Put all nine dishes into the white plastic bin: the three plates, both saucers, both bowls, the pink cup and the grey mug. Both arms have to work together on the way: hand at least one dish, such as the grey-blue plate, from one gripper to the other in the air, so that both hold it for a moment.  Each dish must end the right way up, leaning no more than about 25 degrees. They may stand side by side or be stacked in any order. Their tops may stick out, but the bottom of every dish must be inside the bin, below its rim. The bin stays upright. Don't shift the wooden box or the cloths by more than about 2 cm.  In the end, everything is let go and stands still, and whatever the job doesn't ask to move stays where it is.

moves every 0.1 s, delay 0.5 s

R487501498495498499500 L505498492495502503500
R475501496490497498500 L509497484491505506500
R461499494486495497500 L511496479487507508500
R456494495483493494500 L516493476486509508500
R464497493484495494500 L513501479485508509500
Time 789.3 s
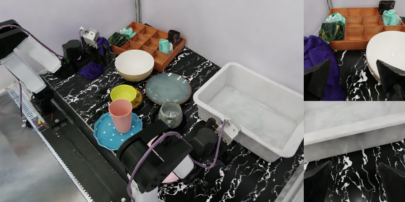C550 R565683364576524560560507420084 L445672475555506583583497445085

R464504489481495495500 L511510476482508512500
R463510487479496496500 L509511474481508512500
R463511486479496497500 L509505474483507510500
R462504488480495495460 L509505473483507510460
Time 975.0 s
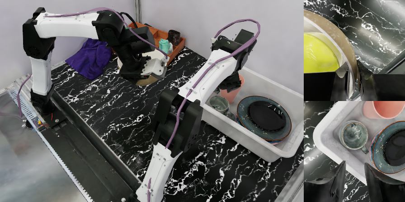C550 R559655396511585551598482508033 L483654404534594507472517406009

R499505498 L508449508505503482493
R499505498 L509449508505503482493
R499505498 L509449508505503482493
R499505498 L508451508505503482493
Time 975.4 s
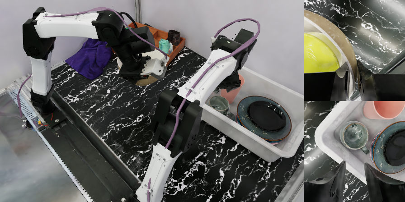C550 R559654396511585551598482508033 L483653404534594507472517406009

R499505498 L506457508505502484493
R499505498 L505459508505502485493
R499505498 L505461508505502485493
R499505498 L506461508505502485493
R499505498 L506462508505502485493
R499504498 L506462508505502486493
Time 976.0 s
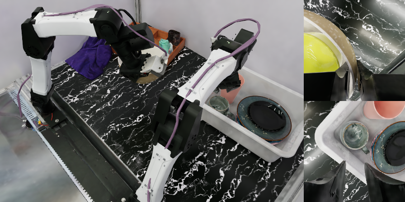C550 R558654396511585551598483508033 L484651404537593507471518406009

R500503498 L506462508505502486493
L506462508505501486493
L506462508505501486493
L506462508505501486493
L506462508505501486493
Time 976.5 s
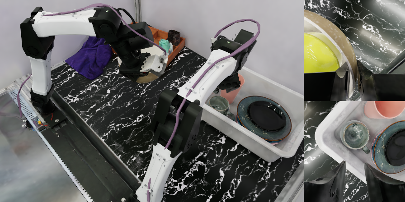C550 R558655396511585551598483508033 L484650404537593506471518406009

R489492500501499503500 L508469497503508487493
R479482501503498505500 L509479487501514489493
R468473503504497508500 L507486479501518492493
R460465506506496509500 L507495474500520495493
R463465508506496508500 L507501474499519497493
R461467507506496510500 L506505475498519498493
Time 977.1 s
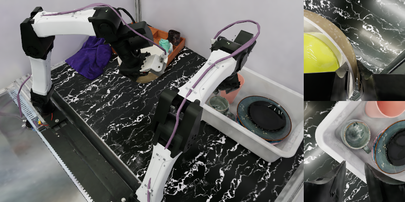C550 R558655395510586550598484508033 L484649404538592506470519406009

R460469506505496511500 L506507476498519499493
R460471506505496512500 L505509476498518500493
R456473508504495513500 L503508473498520500493
R455476509503494515500 L501509472498521501493
